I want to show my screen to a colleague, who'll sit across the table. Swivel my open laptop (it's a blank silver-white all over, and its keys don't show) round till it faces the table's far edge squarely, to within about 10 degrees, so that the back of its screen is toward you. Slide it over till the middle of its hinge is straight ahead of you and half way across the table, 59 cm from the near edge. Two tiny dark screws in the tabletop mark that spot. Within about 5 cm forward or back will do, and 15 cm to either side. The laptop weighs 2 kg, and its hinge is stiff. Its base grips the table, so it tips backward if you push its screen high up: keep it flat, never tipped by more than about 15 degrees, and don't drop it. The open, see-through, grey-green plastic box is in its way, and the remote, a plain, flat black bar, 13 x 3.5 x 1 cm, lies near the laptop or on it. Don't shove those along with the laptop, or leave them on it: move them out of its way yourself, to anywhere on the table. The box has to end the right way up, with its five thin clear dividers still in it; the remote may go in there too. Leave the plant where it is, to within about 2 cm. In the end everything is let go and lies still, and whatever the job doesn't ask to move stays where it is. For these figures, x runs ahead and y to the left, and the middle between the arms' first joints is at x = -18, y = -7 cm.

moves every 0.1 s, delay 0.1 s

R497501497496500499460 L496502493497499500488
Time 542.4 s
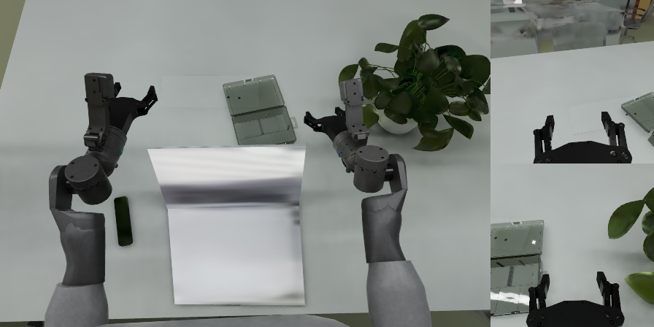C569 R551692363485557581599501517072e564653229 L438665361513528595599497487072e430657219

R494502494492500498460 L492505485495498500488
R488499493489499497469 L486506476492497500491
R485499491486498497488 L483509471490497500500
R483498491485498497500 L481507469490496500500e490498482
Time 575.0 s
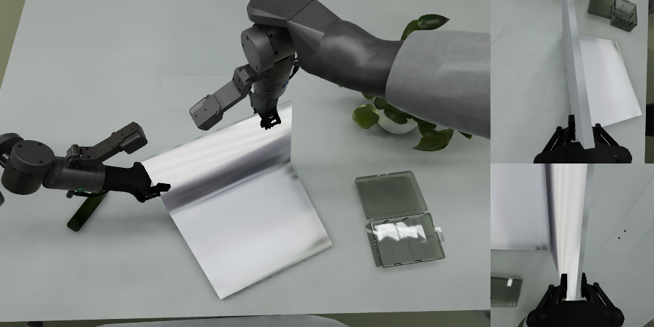C569 R508659338500600508452492587018e564560285 L458677306574567511537473411010e371596239

R491496519503490499490 L515497490499492497491
R492497515503492499490 L514497489498494497491
R494497512503494499490 L513497490498495497491
R494496511502494499490 L513496491498496498491
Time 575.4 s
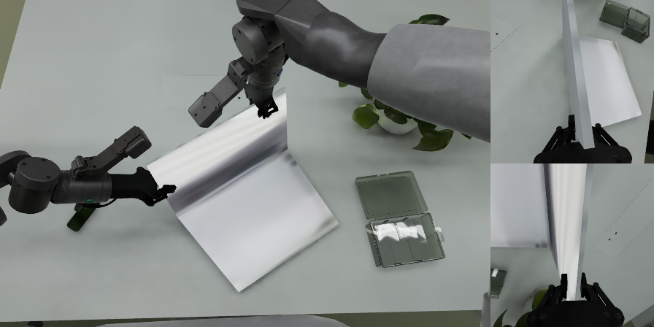C569 R506658344502599512440492580018e559561286 L462677305571566522550473418010e370596235

R494497510502494500490 L512497492498497498491
R493497510502495500490 L512497492499497498491
R493497509502496500490 L511497492499497498491
R493496508502496500490 L511497493499498497491
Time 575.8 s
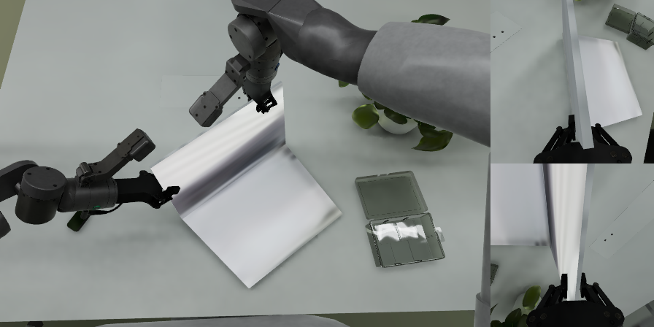C569 R505658347503599513435492575017e556562286 L464677305569567527556473422009e370596234

R494496507502496500490 L511497493499499497491
R495496505502497501490 L510496493
R496497503 L509496493
R496497503 L508497493498501498491
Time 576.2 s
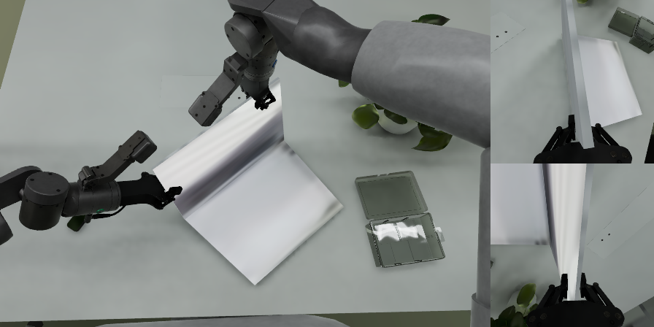C569 R504658348503599514432492573017e555562287 L464677304569566529559473423010e370596234

R496497503 L508497493
R496497502 L507497494499502498491
R496497502 L507497494499502498491
R496497502 L507497494499502498491
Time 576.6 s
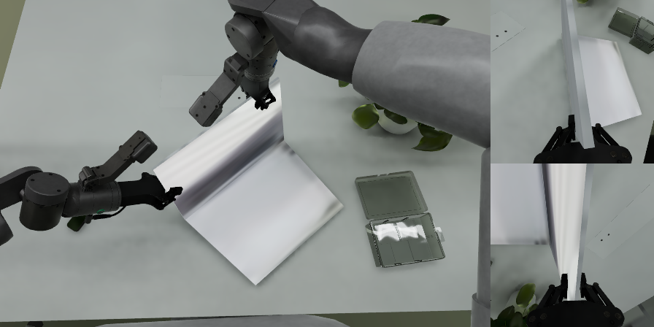C569 R504658348503599514432491572017e555562287 L465676304569567529559473424010e370596234

R496497502 L507497494499502498491
R495497504501499501490 L509497494499500498491
R494497506501497500490 L510497494499498498491
R490497509502494499490 L514497493499495497491
R488497512503492499490 L517497492499492497491
R487498513503490499490 L520497491499491498491
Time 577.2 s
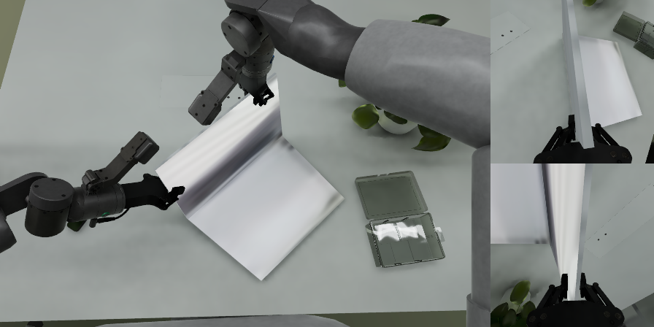C569 R503658350503599516429491569017e553563287 L466676305567566534563473427010e370596234

R486499512503489499490 L522497491499491498491
R486499512503489499490 L523497492499490497492
R485498512503489499490e492510502 L524497492499490497492
R484498512504490500490e493511502 L526496492499491497492
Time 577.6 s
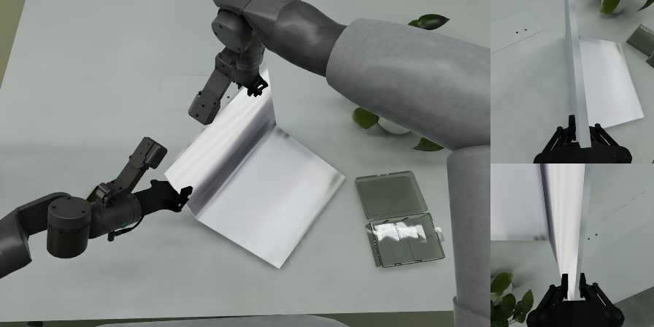C569 R500657356504598521418492556016e548565287 L471677305558567546577474441009e371599235

R484499510503490500490 L526496493499491497492
R483499509503489500490 L527496494499491497493
R482498509504489501490 L527496495500491497493
R483499508504488501490 L528496496500492497493
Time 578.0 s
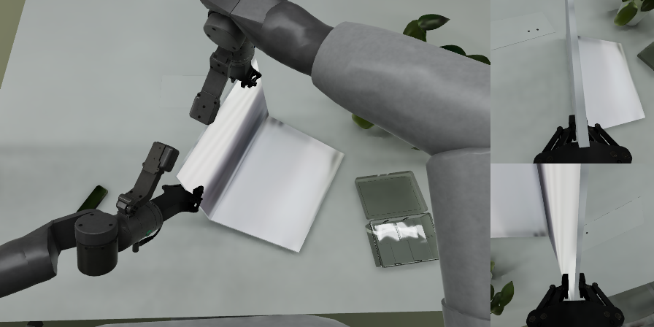C569 R496657361503597526410492543015e545568288 L476677305549567556586474456008e374604241

R483499507503488501490 L528495497500492497493
R483499506503488501490e499509501 L528495499500492497492
R483498506503488502490e501509502 L528494501501492497492e522529517
R483499505503488503490 L528495503501492497492e525530516
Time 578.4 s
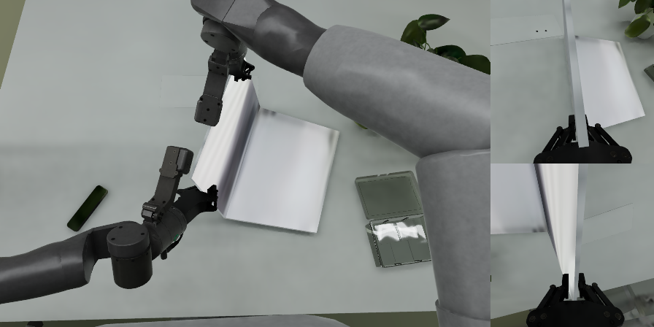C569 R492657364501595531404492528014e543570288 L482677305541567562591473469009e380612247

R483498506503488502490 L527495505501492497492
R484498506503488502490 L528495507501492498491
R484498506503488502490e501507501 L527495509501492498491
R485498506503488502490e503508502 L528495511502492498491
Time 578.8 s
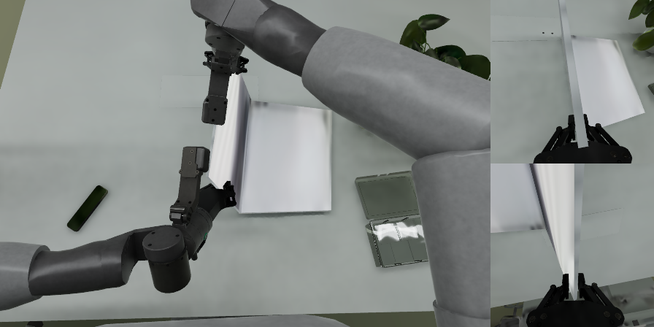C569 R489657367494594534401490511014e543571288 L490677307531567568595473483010e390622254

R485499505503488504490 L527495513502491499491
R486498505503488504490 L528494515502491498490
R488499505502488503490 L528494517502492498490
R488499506502488503490 L527495519502492498490
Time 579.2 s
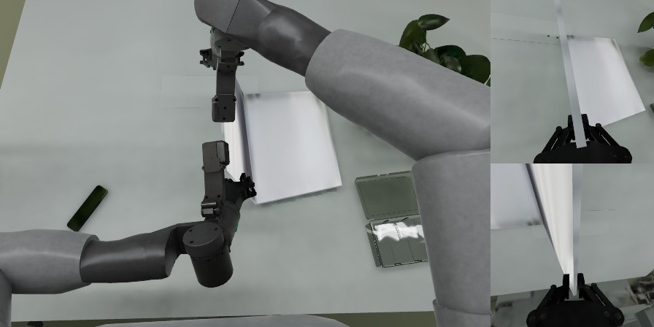C569 R485657371486592538401489491012e544574289 L499677312519567572596473500011e406631261

R488499506503489503490 L526495520502491499490e570578423
R487501503503489502490e501509501 L524497520503491499490e573579414
R500500500500500500491 L500500500500500500490
R500500500500500500492 L500500500500500500488
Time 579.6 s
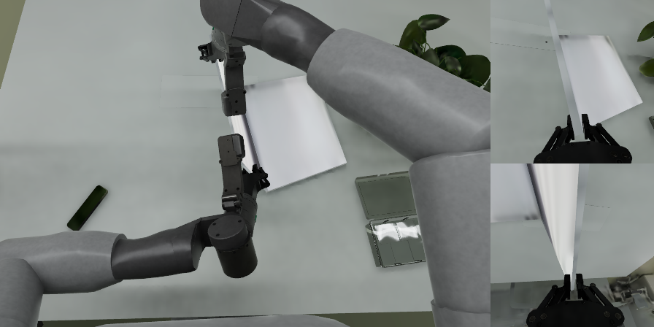C569 R483657374480590540403489477009e544575289 L504677316516565574596472504012e414637260

R501498504502497499492 L494496502502500502488
L496493496502501500489
L496494495
L498497496e501515481
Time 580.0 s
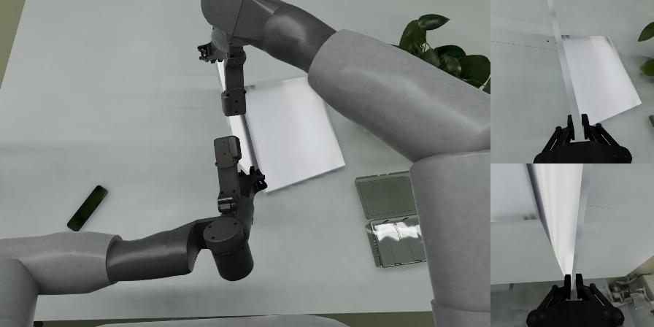C569 R483656374479589540404489476008e545576289 L502677315516565574596472504012e412637259

R502500501 L501498498e503514484
R502501500 L502498498
R502501500 L502498498
R502500501 L502499498e501504496
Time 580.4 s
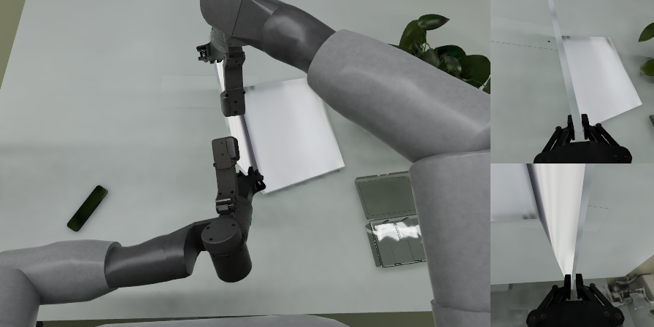C569 R483656374479589540404488476008e544576289 L502677315516565575596472504011e412639256

R502500501 L501499498e501505495
L501499499
L501499499
Le501504495
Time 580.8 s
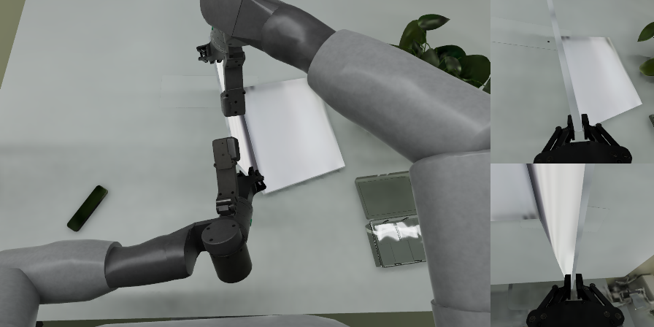C569 R483656374479589540404489475008e544576289 L502677315516565575596473503012e412639257

Le502506493
Le502507492
Le502507492
R502499500500501499540 L501501498e503509491
R502498500500501499540 L501502497501500501490e503507493
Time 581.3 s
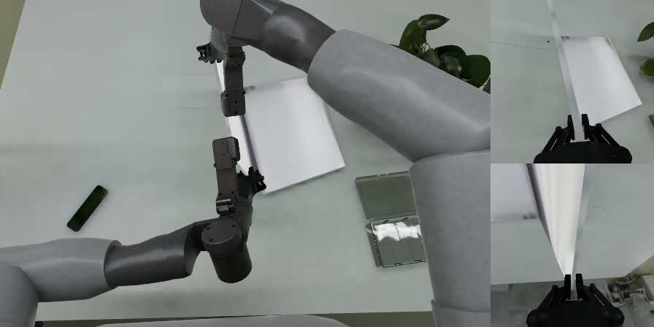C569 R483656374480590540404489476011e545575289 L502677315516565575596473503012e412638257

R500496498500500500535 L501505496502500501490e501502499
R500495497500500500516 L500507496
R499497497 L499504499
R498497497e506504501 L499505499502500501490
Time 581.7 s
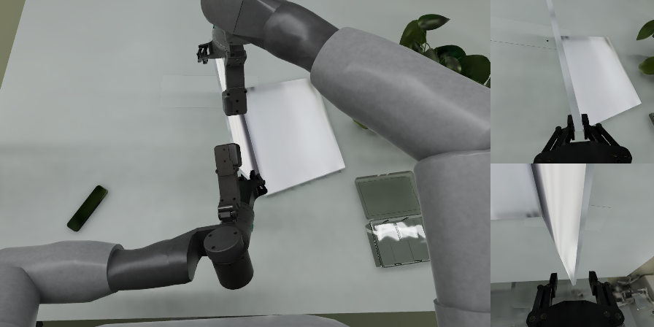C569 R484655374481589540403490477049e545575289 L502678314516563576596472503012e412638257

R499497497e507504501 L499507498503500501490
R497500496 L498505499
R498501496 L498504500e502517480
R498502497 L498504500502500502490e503522473
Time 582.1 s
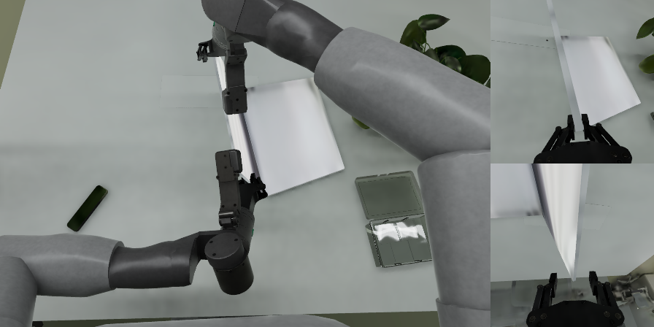C569 R484654374481589541403490477050e547575289 L503680313516562577596473502012e412635261

R498501498 L500504499
R498501498 L502501500
R498501498
R498501498
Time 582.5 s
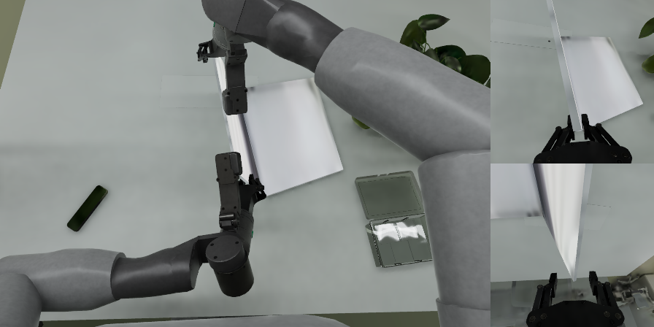C569 R484654374481589541403490477050e547575289 L502681312514561578597474502012e413641254

R498501498
hold
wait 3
L502504499
L502508497
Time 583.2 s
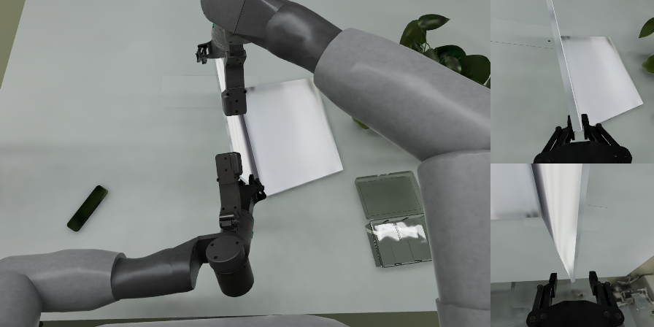C569 R484654373481590540403490476050e547575289 L502681312515561578597474502012e413641254

L501506498500500499534
L501503499500500500534e501504494
L499504499499500501528e501504494
L496509496497499501509
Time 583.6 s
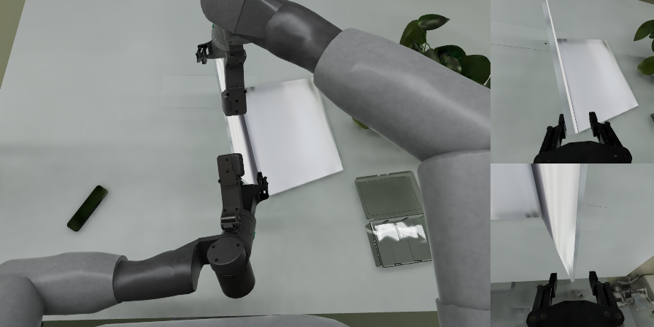C569 R484654373481590540403490476050e547575289 L504680313516559579596473501039e413642253

L495508497
L496508497
L496507498
L497505498
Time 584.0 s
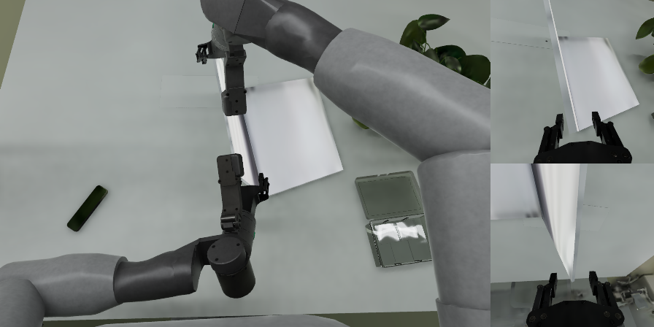C569 R484654373481590540403490476050e547575289 L503681312516560578596473502044e413643252

L497498492500502502500
L497492486501503502500
L494485480502506504500
L490483476502508505500e486510467
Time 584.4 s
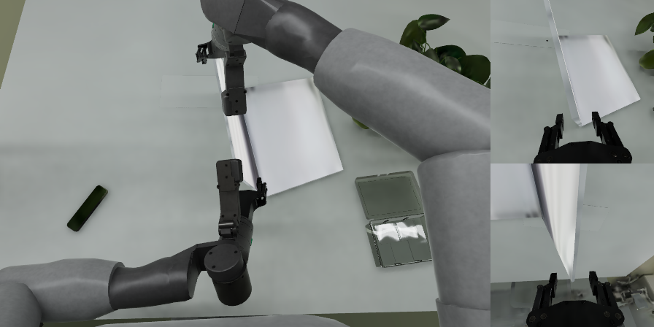C569 R484654373481590540403490476050e547576289 L502680308516560579597477498044e411643249

Re504505501 L481487482503511507500
Re504506501 L475491490504514509500
L471493500506515511500e460477488
R502499501 L473492505506515511500e462475487
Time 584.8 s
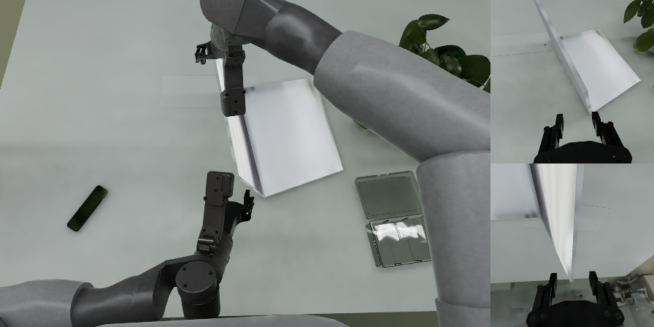C569 R483654373480590540403489476050e547577289 L495676302522559578598486483044e402641242

R502499501 L472494509505514511511
L472491513506515511511
L472488519506515511507
L474488521506514511500
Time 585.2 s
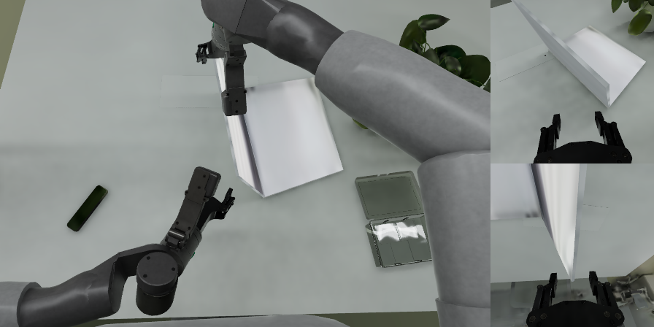C569 R484654373480589540403490476050e548577289 L484674306532557575590505457054e386628239

L475486526507514511500
L475486527507515511500
Re503506501 L473485529507514511500
Re503507501 L473485529506514511500
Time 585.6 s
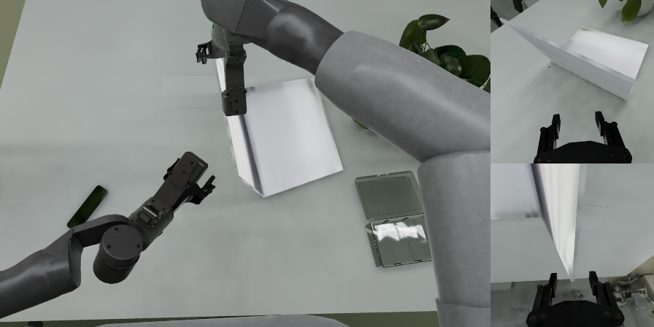C569 R484654374481590540403490476050e548577289 L475670314541556572576522439054e377614238

R498501499 L476485529506514511500
L476484530507514511500
L479484529507514511500
L479484529507514511500
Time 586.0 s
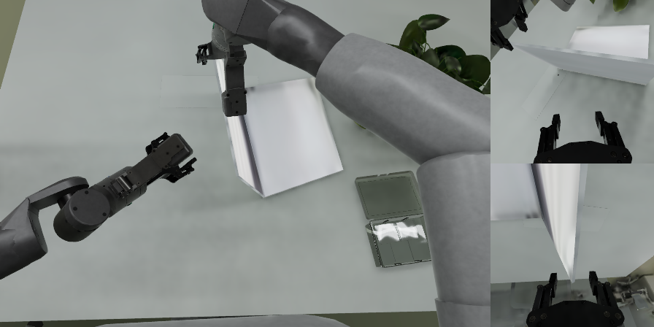C569 R484654373481590540403490476050e549578289 L467665324548558566557537427054e373604237

R501500492501500499500 L483483529506514511500
R503501484502500497500 L484482530506514511500
R504502473502500496500 L487481530506514511500
R505501467503500495500 L488481529506514511500
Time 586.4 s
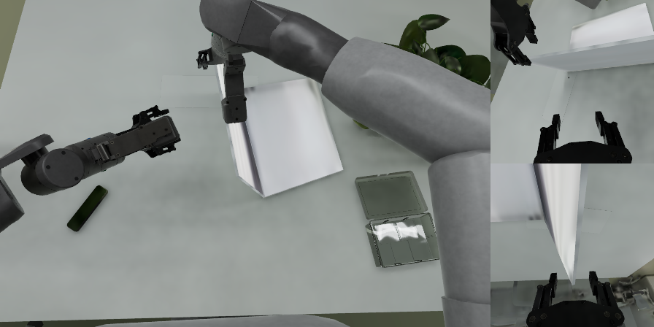C569 R485655369484589542403493477050e552578289 L460659335552561560533551420054e372600239

R506502463503500494500e523500499 L490481529506515510500
R506503463503500493500e518502499 L489481529506515510500e506501516
R504505462503500493500 L489481529506514511500e508501518
R504505462504500492500 L490479530506514510500
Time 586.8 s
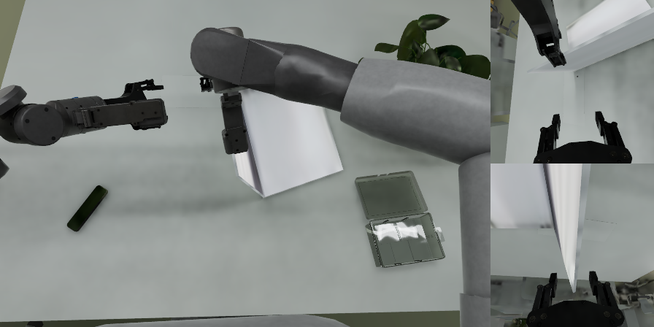C569 R487656357492589546402502479050e559577289 L457654344555564553509559420054e374598244

R505505464505500491500 L494481529506515510500
R506506464505500490500 L495483528506514510500
R505507464505500489500e485486499 L501488525506514510500
R504507464506500489500e477482499 L505491523506515511500
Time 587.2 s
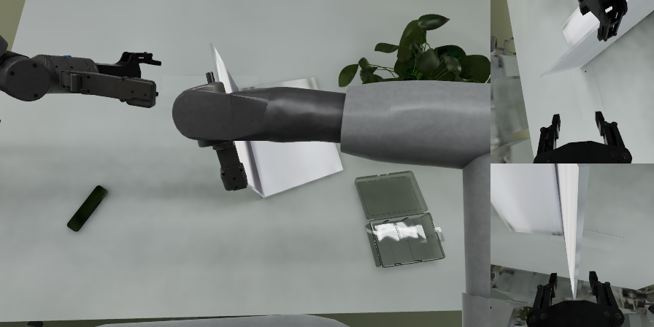C569 R490659341505586552403517481050e559575289 L454647355556569546480565427054e379597254

R505504472506500490500 L512495520505515511500
R504504476504499492500 L516496520505515510500
R501502487502499496500e484484497 L521499518506515510500
R499501496e486480496 L523501517506515511500
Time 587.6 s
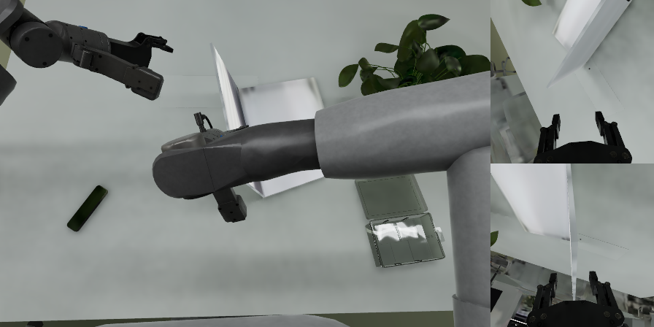C569 R492661330516581556406530483050e552571289 L459646363554574539455565439054e387596265

R500496504 L525503515505516511500
R500497502 L525503515505515511500
L524504515505515511500
Re491487496 L523504514505514510500
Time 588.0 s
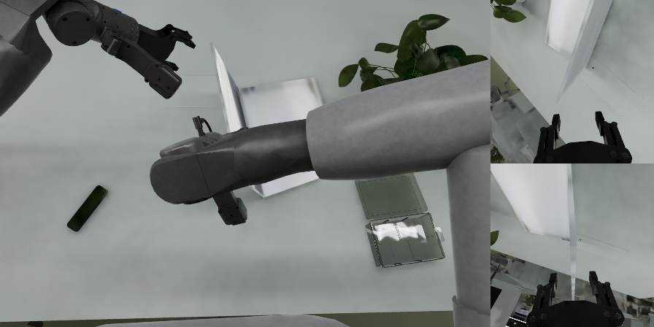C569 R492661330516581557406531483050e549566288 L468647369550580533433560457054e397594274

Re490485495 L514502510503508506500
R501497502 L511504506502507505500
L510506506503508506500
R500502499 L512506505503508505500
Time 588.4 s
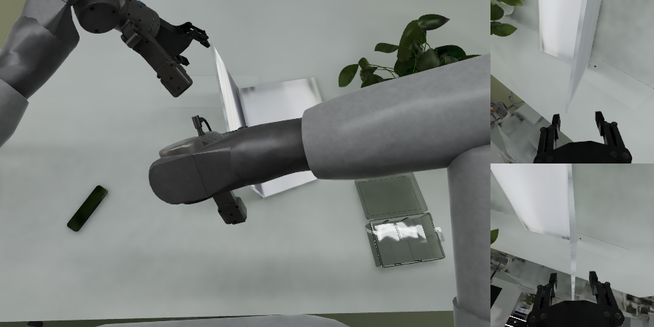C569 R492661330516580558407531483050e547563287 L474649372547583530422555470054e406593280

L509505504502506504500e513503506
Re492490496 L505503503501504503500
Re492490496 L506503501501503502500
R501498502 L505504502502503502500
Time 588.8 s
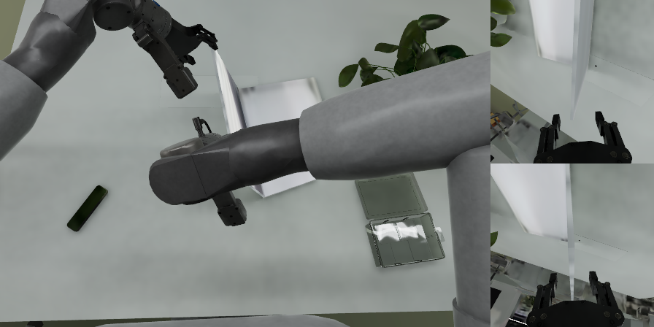C569 R491661329516581557406531483050e546562286 L477651373545585529417551477054e411593282

L507505501501504502500
L506506501501505503500
L505505501501504503500
L503502501
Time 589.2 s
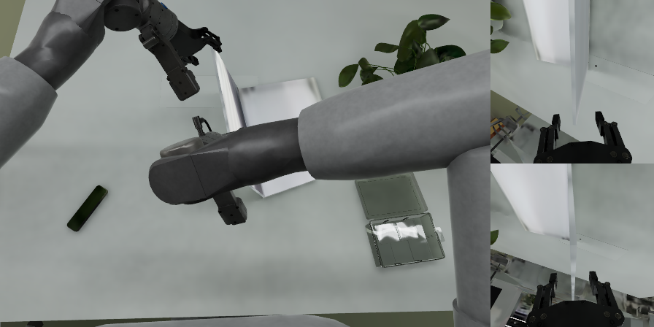C569 R492661330516580557406531483050e545561286 L479654374543586528414549483054e413593283

hold
hold
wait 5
R500505504500500500495 L502505499
R501511507500500500495 L505511498501499499500
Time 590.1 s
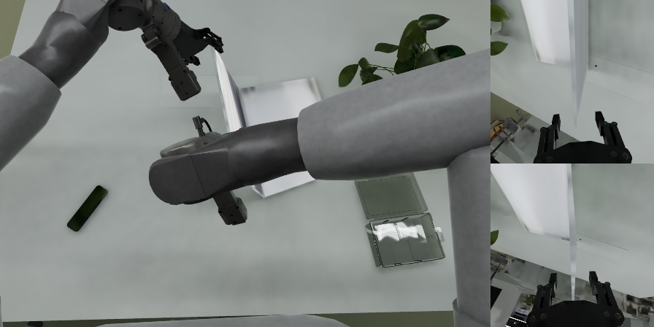C569 R492661330516580557406531483049e545561286 L480654374543586528414548484054e415593284

R502513508 L509520500500499499490
R502512507499499500500 L510525502499499500490
R502509506 L509520503499500500493
R503507506 L506514502
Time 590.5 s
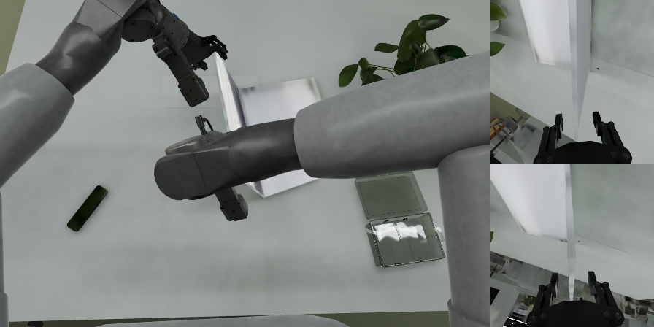C569 R492665332515581557407531481046e545563287 L483660375543585529414549484046e417596284

R502504504 L503510502
R501501502 L502509501
R501500501500501500460e504505502 L501505500500499500460
R501500501500501500460e504505502 L500503500500499500460
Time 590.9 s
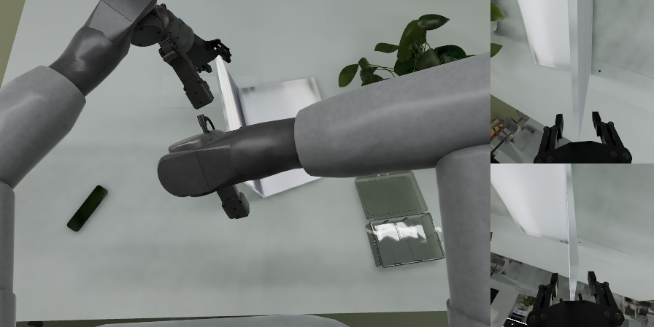C569 R492667334515581557407531482039e545564287 L485663376543585529414549484039e420597285

R500501500500500501467 L500502499500500500467
R500500501500500500487 L500501499500500500485
R500500501500500500492 L501500499500500499486
R500500501500500500492 L501499499500500499486
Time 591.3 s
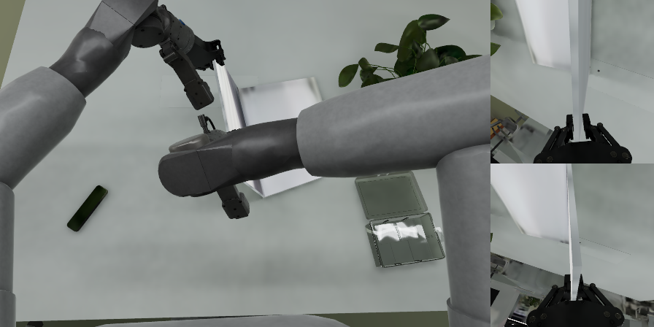C569 R493667333515581557406530482009e546565287 L484664376543585530414549483015e420597285

R500500501501500500492
R502497501 L503497499
R504494501 L505494500
R506490502 L507490500
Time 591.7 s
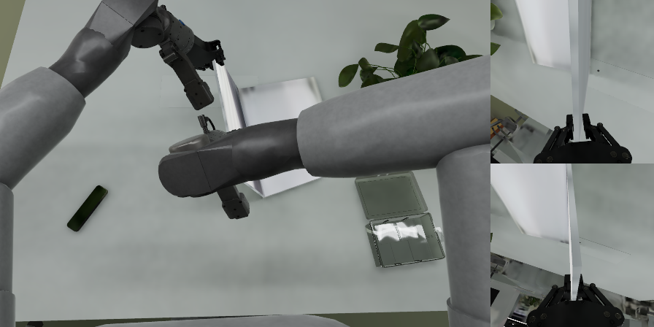C569 R493667333515581557406530482009e546565287 L484664376542586530414548483015e419597285

R507487503 L509487502
R505483504 L509482504
R504480505 L508478504
R501475505 L506472504
